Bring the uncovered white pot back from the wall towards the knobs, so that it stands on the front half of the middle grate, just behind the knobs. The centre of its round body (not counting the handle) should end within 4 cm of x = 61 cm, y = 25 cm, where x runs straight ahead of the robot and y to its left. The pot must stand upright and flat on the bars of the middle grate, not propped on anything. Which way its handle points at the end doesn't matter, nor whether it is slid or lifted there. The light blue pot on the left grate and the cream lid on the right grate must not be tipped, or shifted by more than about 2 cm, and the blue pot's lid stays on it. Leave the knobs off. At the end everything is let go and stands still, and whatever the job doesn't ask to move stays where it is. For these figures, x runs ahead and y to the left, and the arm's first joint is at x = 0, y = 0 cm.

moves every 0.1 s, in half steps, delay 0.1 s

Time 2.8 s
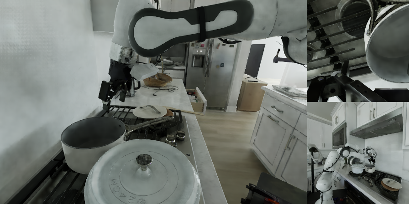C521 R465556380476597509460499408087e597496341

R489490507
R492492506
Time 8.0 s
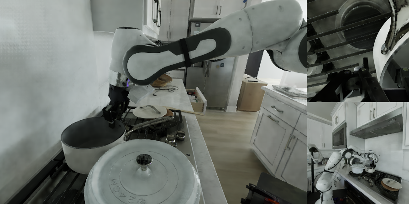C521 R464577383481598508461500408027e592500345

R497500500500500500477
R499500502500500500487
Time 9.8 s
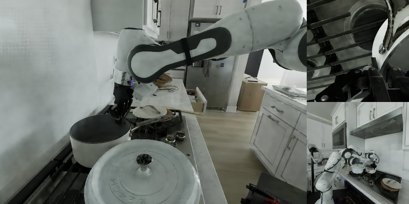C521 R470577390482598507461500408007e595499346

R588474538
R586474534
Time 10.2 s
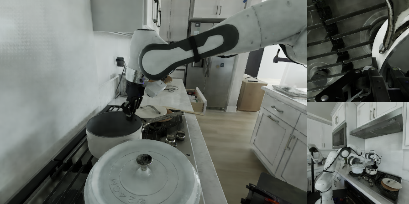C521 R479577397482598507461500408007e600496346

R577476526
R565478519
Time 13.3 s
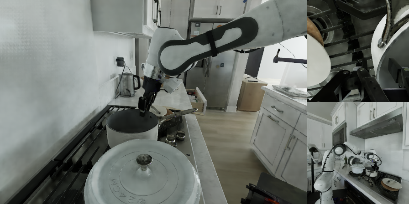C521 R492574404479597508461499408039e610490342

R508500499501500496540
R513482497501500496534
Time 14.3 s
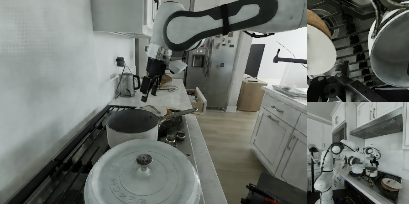C521 R497555401481598509461500408087e615487338

R503490503
R502496504
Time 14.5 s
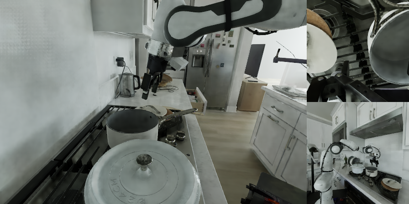C521 R497554401481598509461501408087e616487337

R502496504
R502496504
R502496504
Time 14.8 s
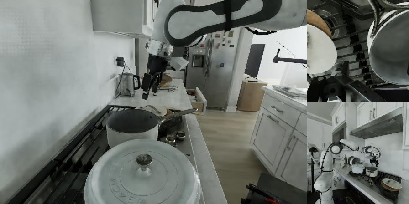C521 R497554401481598508461500408087e616487337

R501496506
R499498504
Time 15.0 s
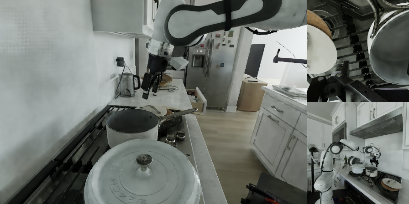C521 R498553401481598508461500408087e616487338

hold
hold
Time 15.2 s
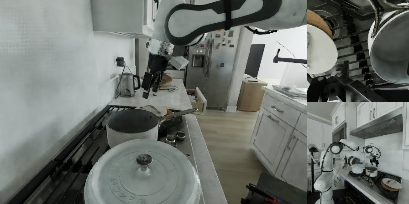C521 R498553402481598508461500408087e616487338

R497502500
hold
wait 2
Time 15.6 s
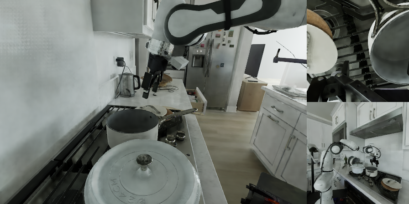C521 R498553402481598508461500408087e616487338

hold
hold
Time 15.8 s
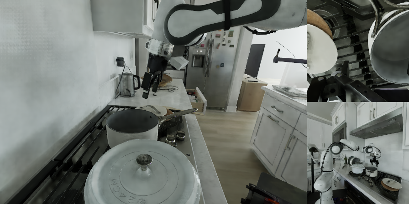C521 R497553402481598508461500408087e615487338

hold
hold
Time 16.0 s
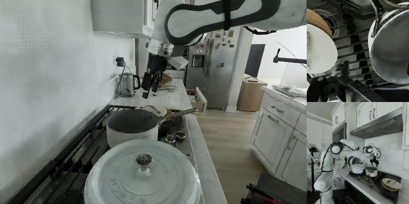C521 R497553402481598508461500408087e615487338

hold
hold
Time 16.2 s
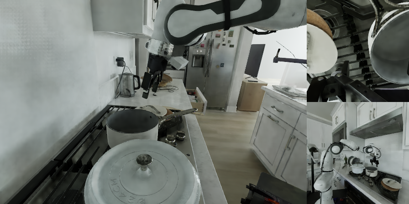C521 R497553402481598508461500408087e615487338

hold
hold
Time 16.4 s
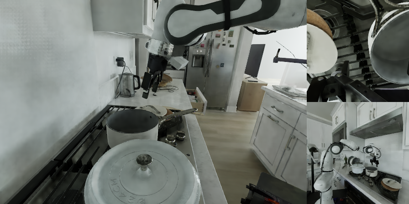C521 R497553402481598508461500408087e615487338

hold
hold
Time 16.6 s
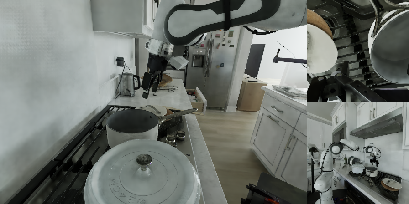C521 R497553402481598508461500408087e615487338

hold
hold
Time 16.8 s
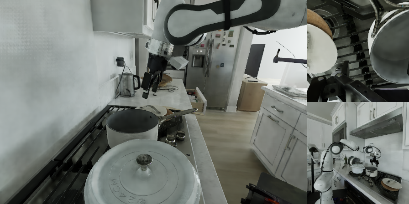C521 R497553402481598508461500408087e615487338

done
